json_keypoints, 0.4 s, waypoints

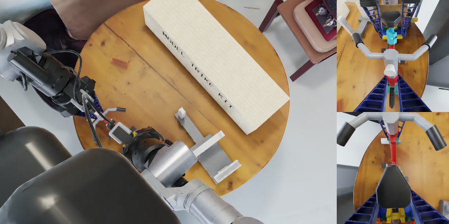R 166 123 96, -9 53 -84, 99 16 0, 53. L 149 236 109, 14 -72 -68, -99 -16 -4, 20. Camera 166 -33 1312, 11 12 -99, 74 -67 0
{"right": {"points": [176.5, 59.3, 197.0, 129.9, 117.1, 95.8, 202.2, 128.8, 95.7]}, "left": {"points": [131.8, 322.5, 190.2, 128.9, 232.5, 108.3, 168.4, 238.8, 109.9]}}

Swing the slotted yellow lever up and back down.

{"right": {"points": [176.3, 59.1, 197.0, 147.9, 119.8, 95.8, 184.3, 125.6, 95.8]}, "left": {"points": [131.1, 322.1, 190.2, 138.0, 233.6, 108.7, 157.8, 236.8, 109.5]}}
